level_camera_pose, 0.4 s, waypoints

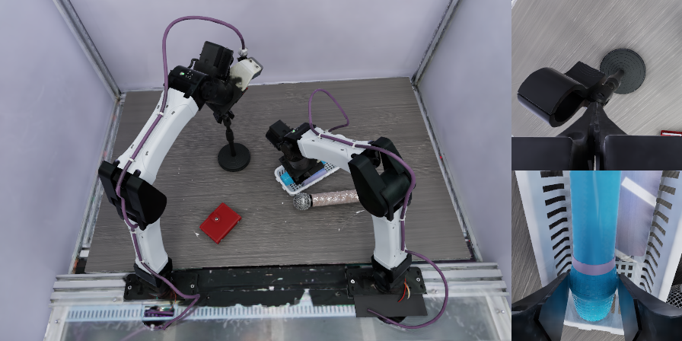R 76 915 523, 22 93 31, 52 16 -84, 45. L -113 691 608, 26 78 57, 69 27 -67, 0. Camera 953, -4 86 51, 100 5 0
R519729381522593531552516416045 L472673402526578557569527433000

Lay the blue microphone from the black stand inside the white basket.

R519727380522593530552515416057
